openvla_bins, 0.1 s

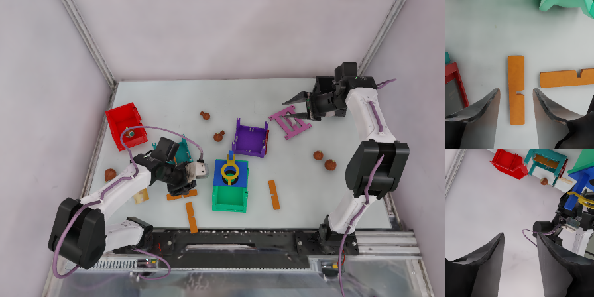R 215 -126 882, -73 12 67, 12 99 -5, 36. L -129 137 960, 55 33 77, 18 85 -49, 35. Camera 968, -3 -50 -87

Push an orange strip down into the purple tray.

128 128 128 128 128 128 111 129 130 134 129 128 128 109
